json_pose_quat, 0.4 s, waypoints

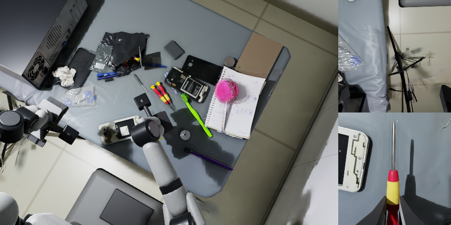R 409 21 44, 12 17 -98, 83 -55 0, 12. L 241 269 192, -2 -1 -100, -100 2 2, 89. Camera 220 -161 1438, 18 11 -98, 49 -87 -1
{"right": {"position": [0.409, 0.021, 0.044], "rotation": [0.048, -0.876, -0.470, -0.093], "gripper": 0.012}, "left": {"position": [0.241, 0.269, 0.192], "rotation": [0.010, 0.699, -0.715, 0.000], "gripper": 0.089}}

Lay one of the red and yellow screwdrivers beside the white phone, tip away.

{"right": {"position": [0.403, 0.030, 0.022], "rotation": [0.042, -0.922, -0.371, -0.100], "gripper": 0.000}, "left": {"rotation": [0.010, 0.700, -0.714, 0.000]}}
